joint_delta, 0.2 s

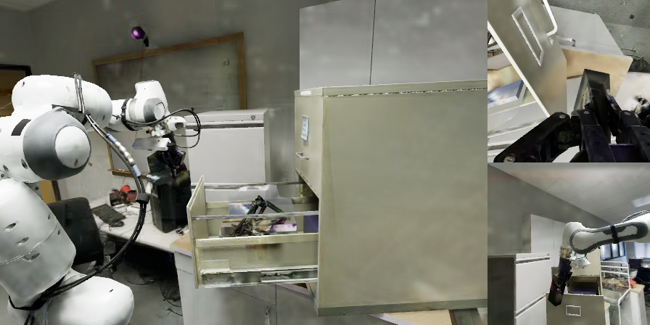R joints 19 -18 5 -115 -2 114 12, 492 211 489, 29 8 -95, -21 98 2, 19. Camera -177 -554 752, 81 53 -24, 54 -84 -5

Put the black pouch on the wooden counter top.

R515489501425516566468482
